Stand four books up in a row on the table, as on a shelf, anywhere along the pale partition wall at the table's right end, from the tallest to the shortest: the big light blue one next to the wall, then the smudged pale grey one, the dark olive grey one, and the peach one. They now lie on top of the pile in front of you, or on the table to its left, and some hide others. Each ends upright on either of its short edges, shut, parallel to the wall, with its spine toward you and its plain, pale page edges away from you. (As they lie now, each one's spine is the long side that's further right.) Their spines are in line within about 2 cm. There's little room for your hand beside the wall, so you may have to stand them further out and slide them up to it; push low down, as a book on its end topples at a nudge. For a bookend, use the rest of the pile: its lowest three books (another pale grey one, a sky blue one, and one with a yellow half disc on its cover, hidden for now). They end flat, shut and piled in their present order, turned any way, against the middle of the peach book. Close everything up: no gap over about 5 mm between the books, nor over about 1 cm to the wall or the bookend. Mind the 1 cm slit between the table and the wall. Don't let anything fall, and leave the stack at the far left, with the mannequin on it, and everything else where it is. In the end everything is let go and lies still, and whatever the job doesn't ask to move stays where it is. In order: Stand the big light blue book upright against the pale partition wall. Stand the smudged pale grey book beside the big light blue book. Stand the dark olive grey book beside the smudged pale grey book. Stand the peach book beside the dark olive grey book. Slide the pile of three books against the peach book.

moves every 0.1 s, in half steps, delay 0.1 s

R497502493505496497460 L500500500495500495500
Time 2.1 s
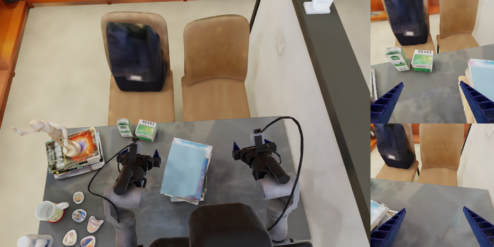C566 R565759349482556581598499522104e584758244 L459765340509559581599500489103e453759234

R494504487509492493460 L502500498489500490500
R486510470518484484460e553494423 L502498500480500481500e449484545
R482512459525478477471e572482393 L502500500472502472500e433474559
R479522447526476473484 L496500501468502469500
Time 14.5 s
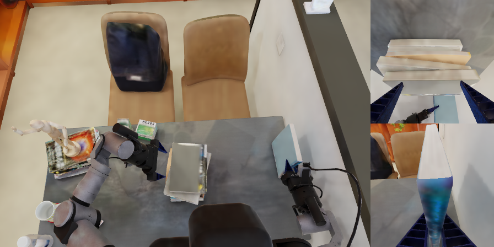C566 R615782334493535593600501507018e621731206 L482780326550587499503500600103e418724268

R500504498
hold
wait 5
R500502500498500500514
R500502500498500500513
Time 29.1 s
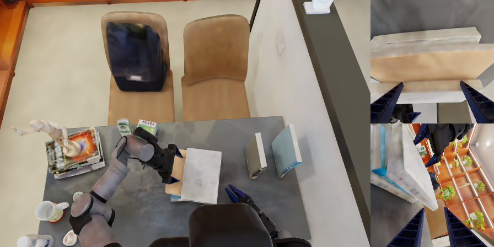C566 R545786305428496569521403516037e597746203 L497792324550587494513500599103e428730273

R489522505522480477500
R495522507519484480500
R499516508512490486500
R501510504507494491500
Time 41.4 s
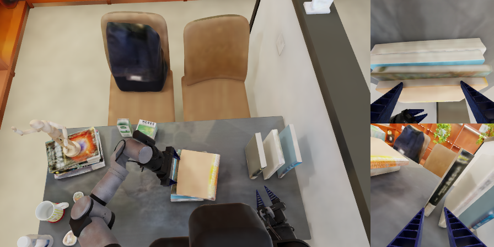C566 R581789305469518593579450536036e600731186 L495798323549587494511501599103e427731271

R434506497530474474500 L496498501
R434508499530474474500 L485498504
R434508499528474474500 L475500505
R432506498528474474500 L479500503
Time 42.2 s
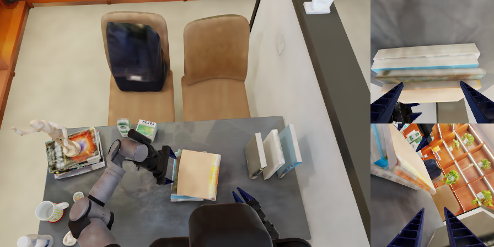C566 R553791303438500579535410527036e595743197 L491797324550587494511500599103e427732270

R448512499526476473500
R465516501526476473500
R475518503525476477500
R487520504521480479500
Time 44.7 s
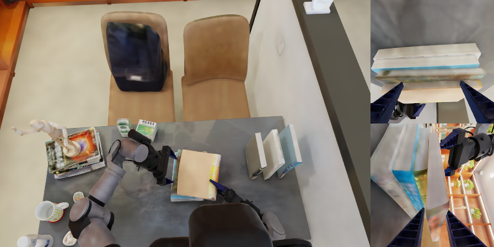C566 R528797313419501558499400500036e593754219 L491797324550587494511500599103e427732270

hold
hold
R498500500500500502463
R498500500500500502463
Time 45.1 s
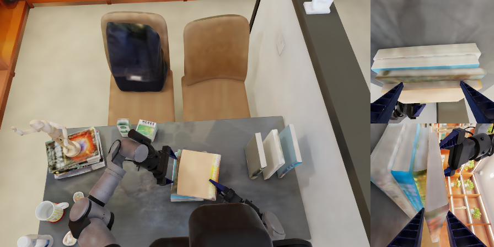C566 R528797313418501558499400500029e593755219 L491797324550587494511500599103e427732270

R498500500500500500478
R500502500500500500483
R500502500500500500483
R500502500500500500483
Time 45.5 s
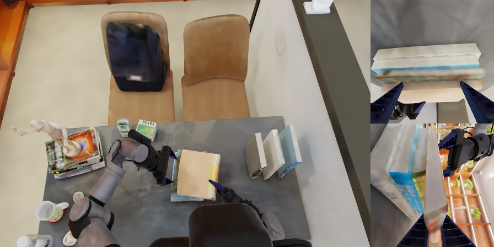C566 R527797313418500558500400500018e593755219 L491797324550587494511500599103e427732270

R502490502
R503478505
R509452507498502502490
R511428510
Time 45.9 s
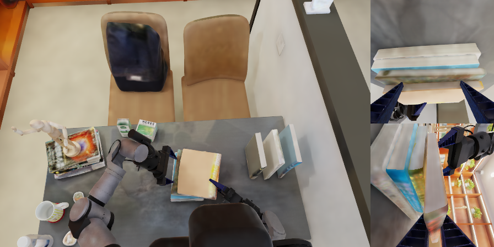C566 R528795314419502559499400502018e594754218 L491797324550587494511500599103e427732270

R517432510490510513490
R523446511481518520490
R527460508472522524490 L490500501
R529464510470526526490 L478500501500498500500
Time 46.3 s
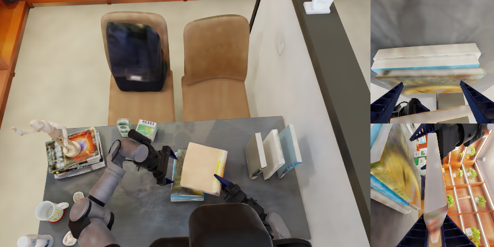C566 R533785317425502566509401513018e598750211 L491797324550587494511500599103e426732269

R527464510470526526490 L457500502500494500500
R527462510470526528490 L445500500500492500500
R527462510470526528490 L458500500500494500500
R525462512468526526490 L474500500
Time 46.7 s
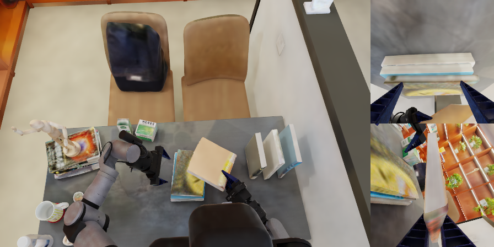C566 R540779320440507580532411532018e600746204 L483797324550587496508500600103e423731267

R525464512470526526490 L490498501
R523464511474526529490 L494500501
R525474512473528531490
R527478512473528531490
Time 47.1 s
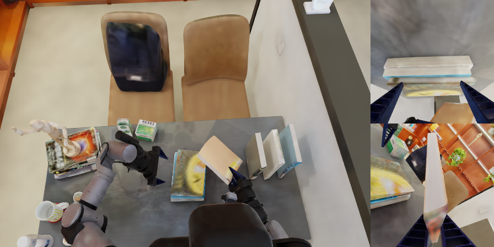C566 R547775323456517588556429542018e602743200 L481797324550587496507500600103e422730266

R527484512475528533490
R527486512479528533490
R531494510479530531490
R535498511479530531490
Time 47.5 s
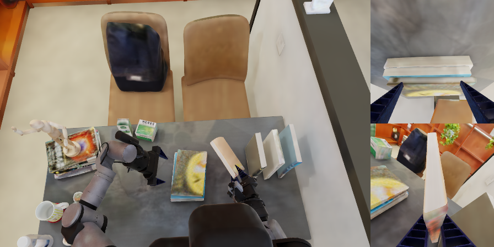C566 R553774324471527592579453539018e598743199 L481797324550586496507500600103e422730266

R535502513481530534490
R535504513483532534490
R534504515483532534490
R536504515483532534490
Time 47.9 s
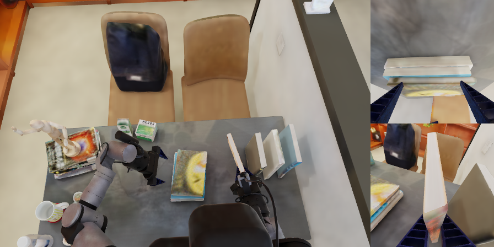C566 R561778326485537591595479524018e591746199 L481797324550586496507500600103e422730266

R528508514488526527490
R518516513493520519490e503512521
R509518509496510512490e523506520
R499512506499502504490
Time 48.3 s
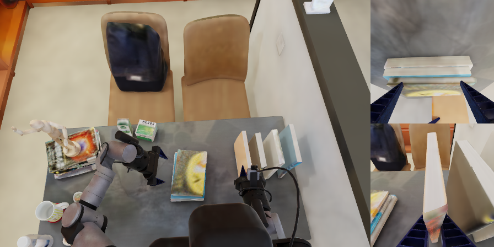C566 R566782328494544589600498507018e586749202 L481797324550586496507500600103e422730266

R497502506
R497494506e509500505
R497490506e511500506
R495492503
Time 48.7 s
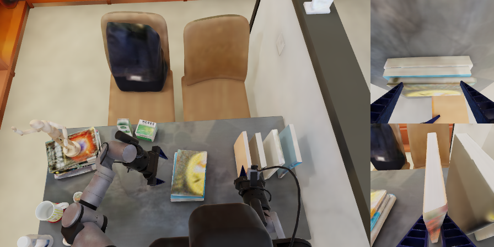C566 R567784328495545589600500506018e588749203 L481797324550586496507500600103e422730266

R495492503
R497490504
R497492504
R498496502
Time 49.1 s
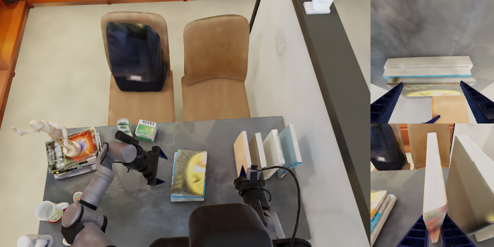C566 R566784328494545589600500507018e588749203 L481797324550586496507500600103e422730266

hold
hold
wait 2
R500506500 L500508500
R500514500 L500514500
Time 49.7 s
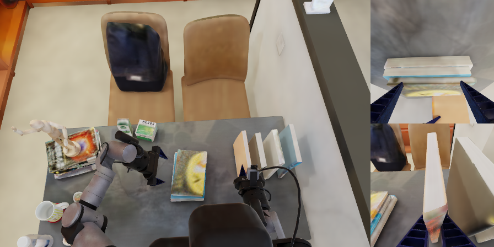C566 R566783328494544590600500507018e589749203 L481797324550586496507500600103e422731266

R500518498e519498507 L504530501
R500516498e523498507 L506544499
R500510502 L507554497
R500504502 L507554497
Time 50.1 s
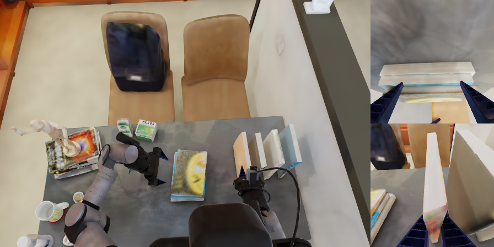C566 R566786328494544590600500507018e591749204 L481804324550586497507500600103e424732266

R500504500 L505548497
R500504500 L504544499500498500500
R500504500e521498509 L504530499
R500504498e525498510 L503520496
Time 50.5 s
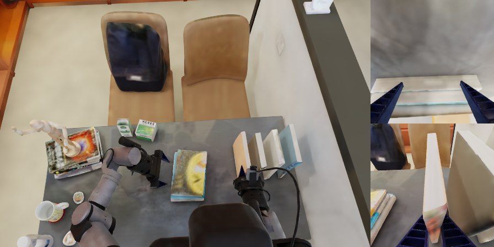C566 R566786328494544590600500507018e592749204 L482813324550586497507500600103e427735267

R498504498 L502510500
R500504498 L502504498
R502504498 L502502500
R502504498
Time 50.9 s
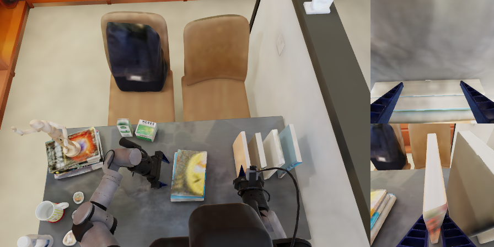C566 R566786329494544590600500507018e594749205 L482815324550586497506500600103e428736267

hold
hold
hold
hold
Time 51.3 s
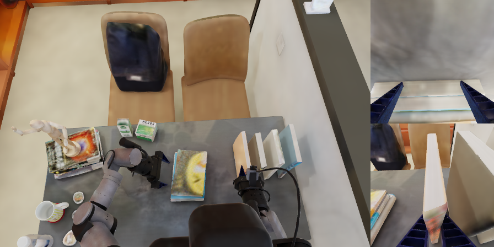C566 R566786329494544590600500507018e594749205 L482815324550586497506500600103e428736267

hold
R500502500498500500514
R500502500498500500513
R500500500500500500510
R500494502
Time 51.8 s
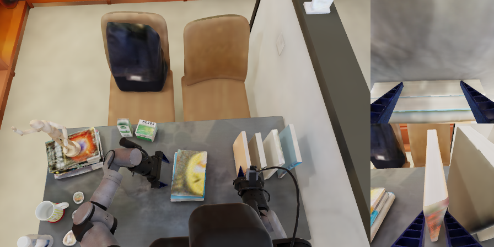C566 R566787328494545589600500507028e595749205 L482815324550586497506500600103e428736267

R500496502
hold
R502498488 L504500499
R501500478 L510500499
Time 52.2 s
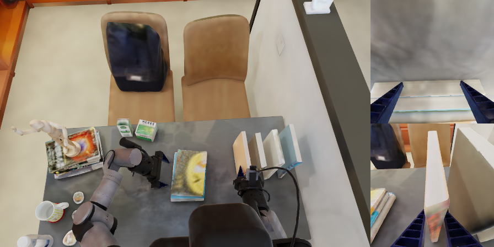C566 R566787328494544589600500507029e594748204 L482815324550587497506500600103e429736267

R503510450 L524498499
R504512432 L533498499
R500514429496496501500 L544498506500498498500
R495510439494494501500 L548498517501496496500
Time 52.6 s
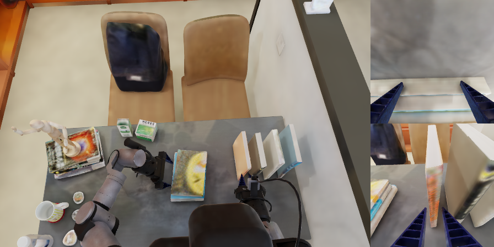C566 R567788318493544589600499508029e594742195 L487815324550587497506500600103e430737267

R490504458492490499500 L556496520501494494500
R484502473492486499500e549482507 L558494520501494494500
R486498486494488499500 L556496520501496496500
R487498490494490499500 L555496522501494496500
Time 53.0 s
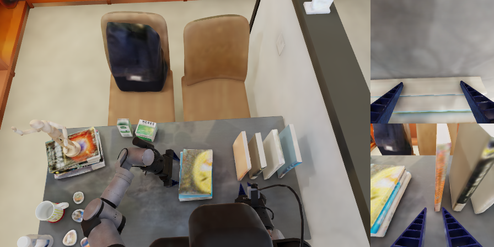C566 R565789310487549586599500515029e600736191 L497815327552586499502500600103e436739270

R489498494496494499500 L558494520501494494500
R492498497498496500500 L556496520499496494500
R496498499 L553496522499496494500
L555494522501494494500
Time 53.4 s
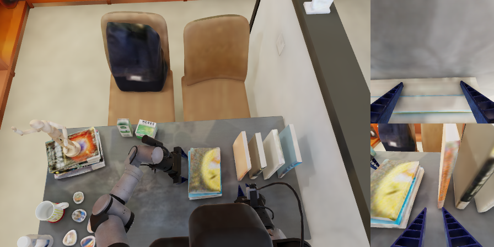C566 R563789308484552584598500519029e604736193 L507816331554584500499501600104e443739273

L554494518501494496500
L554494516
L550496515501498496500
L548496515501496496500
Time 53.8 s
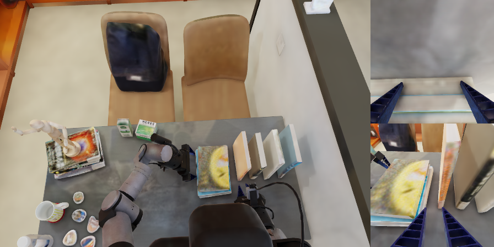C566 R563789308484552584598500519029e604735193 L517815334556583502496501600104e450739276

L547496511
L547494509
L546494507
L544496506
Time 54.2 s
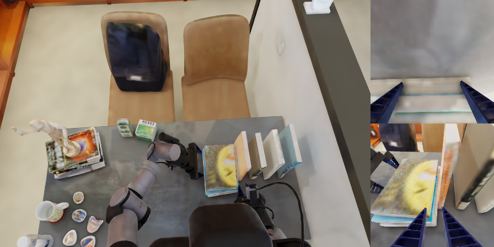C566 R563789308484552584598500519029e604736193 L525816336556583503494501600104e457738278

L546494507
L546494505501498496500
L546494505
L544496504
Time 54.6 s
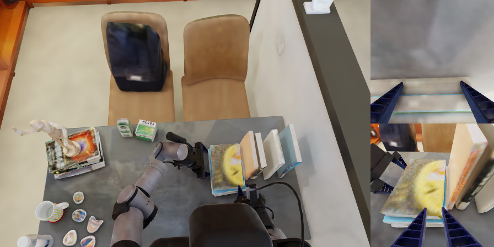C566 R563789308484552584598500519029e604736193 L533816337557582503493500600104e463737280

L542494504
L540492502
L532492501
L524492501
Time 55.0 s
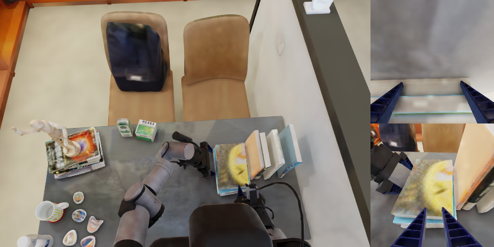C566 R563789308484552584598500519029e605736194 L539816338556582504493501600104e468735281

R488496510495496505500 L504486499
R477490521491492509500 L491478495
R453472548484484516500 L459464488e416504494
R434464563477478523500 L432456482500500500500e391502488
